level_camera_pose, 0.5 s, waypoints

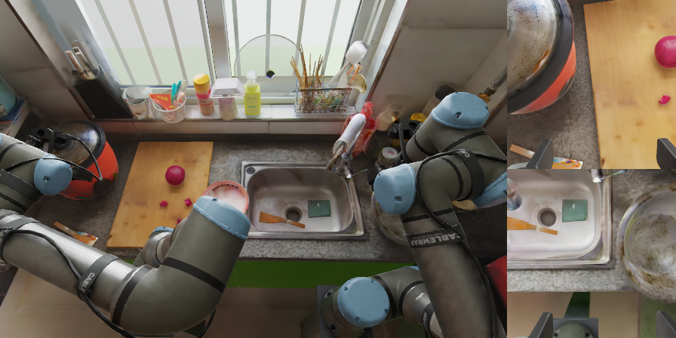R 355 666 381, 0 100 9, 100 0 -2, 88. L -541 710 454, 1 93 37, 99 4 -12, 88. Camera 1187, -1 83 56, 100 2 0
R589666345500600509600500498088 L365678363501593537599504488088

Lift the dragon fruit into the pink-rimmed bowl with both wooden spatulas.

L346698343512595530594499467088
